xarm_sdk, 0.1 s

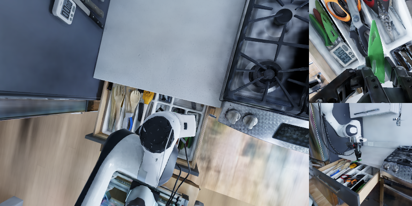R 492 -23 60, -4 -4 -100, 45 89 -5, 27. Camera 580 -33 663, -7 18 -98, 31 -93 -19
arm.set_servo_cartesian([492.3, -23.0, 60.5, -176.9, -1.1, 153.3])
arm.set_gripper_position(264)

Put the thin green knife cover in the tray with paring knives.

arm.set_servo_cartesian([469.9, -55.7, 54.0, -176.6, 0.6, 158.2])
arm.set_gripper_position(0)
